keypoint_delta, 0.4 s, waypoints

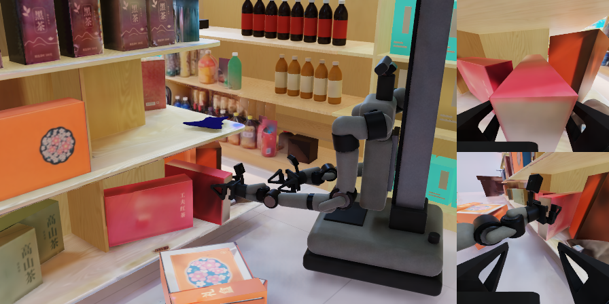R 194 844 1914, -92 11 -37, -37 1 93, 89. L -39 834 1903, -86 -6 50, 50 3 87, 89. Base. Camera 1002, 0 34 94, 100 0 0

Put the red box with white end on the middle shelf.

R500500500500500500500500500 L491501505500501500500501500 B500500500
